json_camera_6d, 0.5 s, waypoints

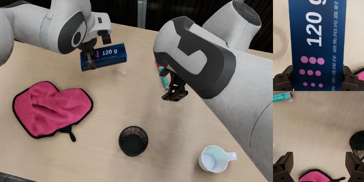R 86 -17 713, -37 40 84, 6 91 -41, 71. L -159 -114 832, 1 41 91, 23 89 -40, 51. Camera 822, 0 -42 -91
{"right": {"position": [0.086, -0.017, 0.713], "rotation": [0.926, 0.108, 0.362, 0.055, 0.910, -0.411], "gripper": 0.071}, "left": {"position": [-0.159, -0.114, 0.832], "rotation": [0.974, -0.211, 0.082, 0.226, 0.887, -0.404], "gripper": 0.051}}

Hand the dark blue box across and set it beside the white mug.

{"right": {"position": [-0.025, -0.134, 0.778], "rotation": [0.774, 0.118, 0.622, 0.198, 0.888, -0.416], "gripper": 0.083}, "left": {"position": [-0.165, -0.103, 0.818], "rotation": [0.977, -0.196, 0.090, 0.215, 0.884, -0.415], "gripper": 0.011}}
